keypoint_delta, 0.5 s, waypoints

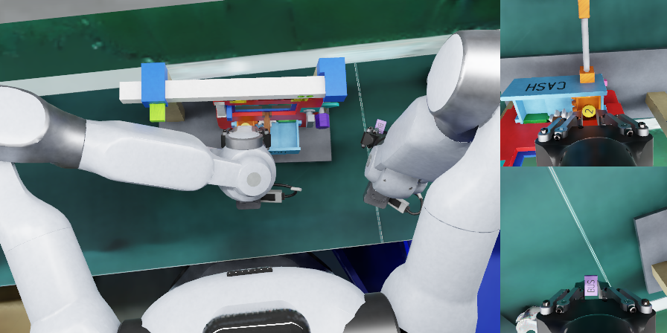R 272 1198 276, 9 90 42, -96 -3 28, 19. L -9 1154 274, -1 90 44, -100 0 -3, 20. Camera 1273, 0 99 17, 100 0 0

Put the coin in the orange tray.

R500500500482500505518501495 L499500500486501500516501500
